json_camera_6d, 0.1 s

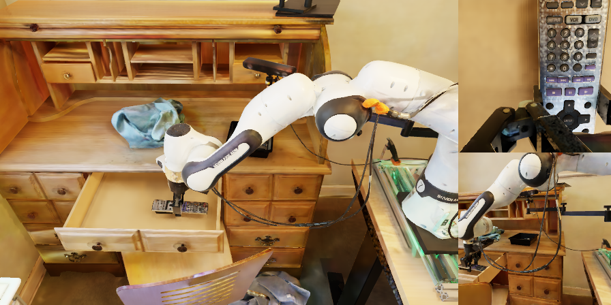R -176 196 1150, -10 76 64, -2 65 -76, 51. Camera 788, 0 -77 -63
{"arm": {"position": [-0.176, 0.196, 1.150], "rotation": [0.995, 0.093, 0.048, -0.024, 0.646, -0.763], "gripper": 0.051}}

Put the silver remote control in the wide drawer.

{"arm": {"position": [-0.176, 0.205, 1.153], "rotation": [0.994, 0.094, 0.048, -0.024, 0.647, -0.763], "gripper": 0.011}}
